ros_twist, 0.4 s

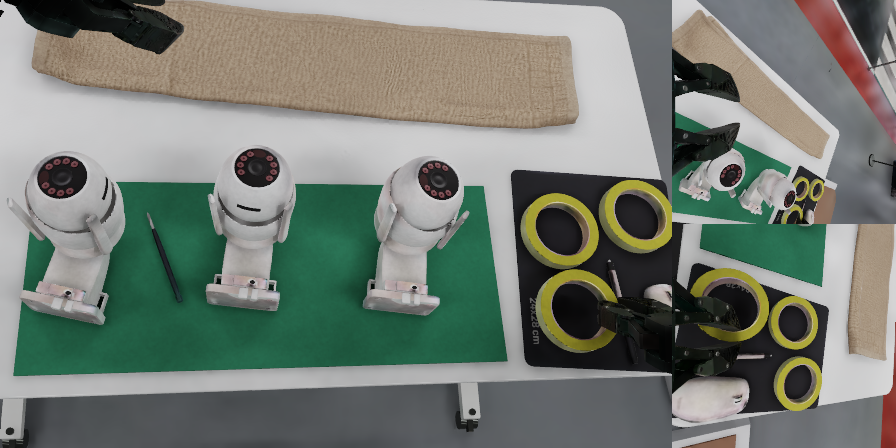R 341 -495 43, 50 4 -87, 9 -100 0, 16. L 576 64 293, 34 -54 -77, -85 -53 0, 33. Camera 152 -3 851, 35 -15 -93, -5 -99 14

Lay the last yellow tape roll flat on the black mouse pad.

right_twist: {linear: {x: -0.001, y: -0.003, z: -0.028}, angular: {x: -0.02, y: 0.00, z: -0.02}}
right_gripper: {position: 0.000}
left_twist: {linear: {x: -0.001, y: 0.004, z: 0.002}, angular: {x: 0.00, y: 0.00, z: 0.00}}
left_gripper: {position: 0.034}
